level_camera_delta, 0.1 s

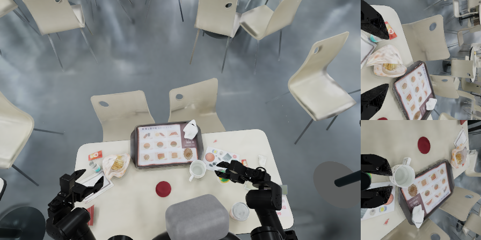R 190 1137 304, -60 72 35, 37 -14 92, 22. L -415 1104 277, 29 58 76, 94 -1 -34, 92. Camera 1325, 0 89 46, 100 0 0

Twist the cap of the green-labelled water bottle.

R499500494498499505478
